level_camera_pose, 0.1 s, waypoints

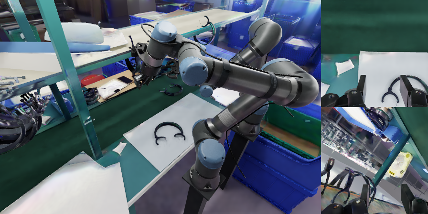R 14 513 1013, -97 23 7, 7 57 -82, 42. L -81 421 689, -32 88 36, 72 -3 70, 42. Camera 842, 0 63 78, 100 0 0
R503628503403523507507557418042 L480605422468588536572497570042

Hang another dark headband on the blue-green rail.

R503634500409540512496521402042 L480605422467588536572498570042
